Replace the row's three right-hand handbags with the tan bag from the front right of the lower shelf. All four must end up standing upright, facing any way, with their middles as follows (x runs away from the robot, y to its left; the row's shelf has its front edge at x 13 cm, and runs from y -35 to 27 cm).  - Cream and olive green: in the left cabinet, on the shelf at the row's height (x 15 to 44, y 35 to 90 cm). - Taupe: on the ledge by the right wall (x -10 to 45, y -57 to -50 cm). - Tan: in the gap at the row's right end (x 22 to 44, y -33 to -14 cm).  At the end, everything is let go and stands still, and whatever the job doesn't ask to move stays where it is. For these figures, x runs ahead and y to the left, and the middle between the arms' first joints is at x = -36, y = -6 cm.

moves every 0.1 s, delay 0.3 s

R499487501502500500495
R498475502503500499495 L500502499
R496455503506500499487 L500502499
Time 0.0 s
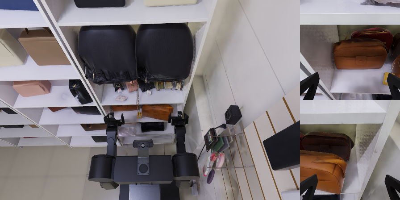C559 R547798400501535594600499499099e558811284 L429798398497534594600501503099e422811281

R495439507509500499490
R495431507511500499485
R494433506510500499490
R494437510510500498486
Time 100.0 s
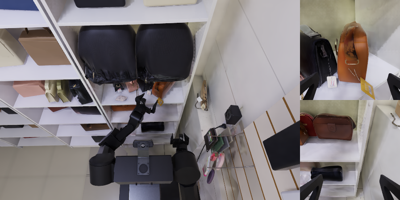C559 R547810363498534594600500503084e565797243 L498744403550504586586505449100e417790341

done
